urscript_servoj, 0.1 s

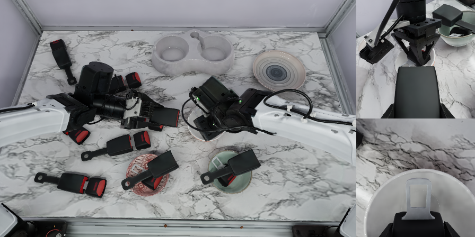R joints 48 112 78 -35 4 13, 305 -80 62, 30 22 -93, 56 -83 -1, 52. L joints -31 104 57 6 51 55, 303 63 127, 2 -91 -42, -93 14 -35, 48. Camera 1 -6 720, 44 2 -90, 1 -100 -1
servoj([0.8436, 1.9470, 1.3584, -0.6141, 0.0753, 0.2297]) # right
rq_move(115) # right
servoj([-0.5375, 1.8206, 0.9996, 0.1075, 0.8819, 0.9644]) # left
rq_move(125) # left

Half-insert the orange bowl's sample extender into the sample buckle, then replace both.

servoj([0.8372, 1.9840, 1.3501, -0.5932, 0.0864, 0.2279]) # right
rq_move(226) # right
servoj([-0.5379, 1.8137, 0.9937, 0.1148, 0.8803, 0.9640]) # left
rq_move(245) # left
